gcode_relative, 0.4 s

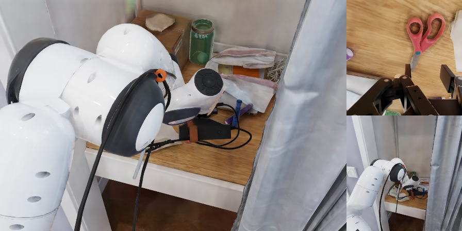R 710 83 61, 36 31 -88, -62 78 2, 46. Camera 59 -275 877, 56 37 -74, 55 -83 0

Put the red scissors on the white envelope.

G91 G1 X0.3 Y-0.5 Z-0.4 A0.0 B-0.1 C0.0 S45.7
